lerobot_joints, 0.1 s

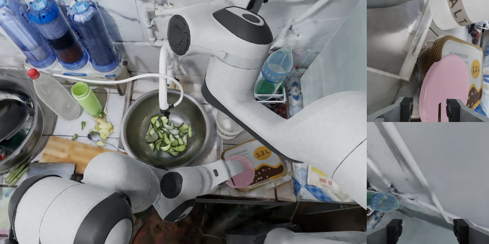R joints -14 -9 27 -117 -64 110 53, 568 -305 507, 37 -82 -44, 25 -36 90, 60. L joints -15 39 -30 -141 32 206 -24, 283 -174 76, 2 -65 -76, 2 -76 65, 38. Camera 156 14 1009, 36 -12 -93, -31 -95 0
{"right_j1.pos": -13.9, "right_j2.pos": -8.8, "right_j3.pos": 26.7, "right_j4.pos": -116.7, "right_j5.pos": -64.2, "right_j6.pos": 110.0, "right_j7.pos": 52.7, "right_grip.pos": 77, "left_j1.pos": -15.1, "left_j2.pos": 39.1, "left_j3.pos": -29.9, "left_j4.pos": -141.0, "left_j5.pos": 31.9, "left_j6.pos": 205.8, "left_j7.pos": -24.1, "left_grip.pos": 48}

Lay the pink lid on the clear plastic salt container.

{"right_j1.pos": -13.9, "right_j2.pos": -8.8, "right_j3.pos": 26.7, "right_j4.pos": -116.7, "right_j5.pos": -64.2, "right_j6.pos": 110.0, "right_j7.pos": 52.7, "right_grip.pos": 77, "left_j1.pos": -15.3, "left_j2.pos": 39.7, "left_j3.pos": -29.6, "left_j4.pos": -140.4, "left_j5.pos": 31.8, "left_j6.pos": 205.7, "left_j7.pos": -23.9, "left_grip.pos": 0}
